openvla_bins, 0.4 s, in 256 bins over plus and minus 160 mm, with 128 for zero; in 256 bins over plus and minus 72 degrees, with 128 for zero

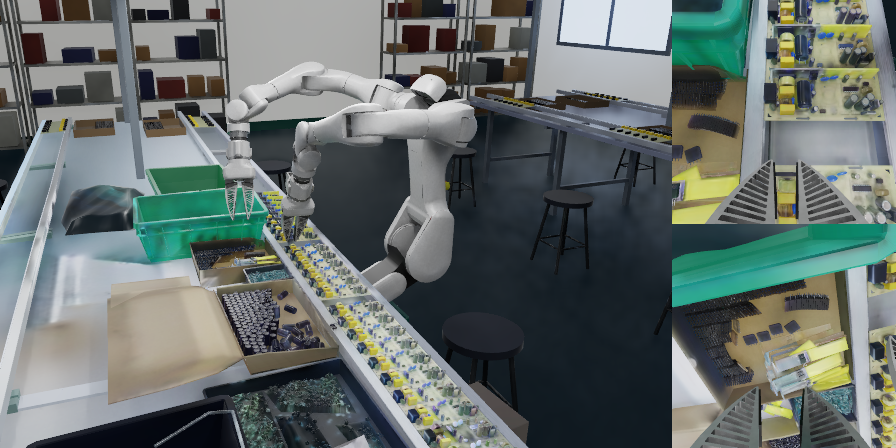R -307 -28 1971, 4 100 -8, 100 -3 9, 39. L -147 42 2022, -18 76 63, 94 -6 34, 20. Camera 826, 0 -94 -34

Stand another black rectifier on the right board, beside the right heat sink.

128 128 128 128 128 128 87 128 130 128 129 128 128 19
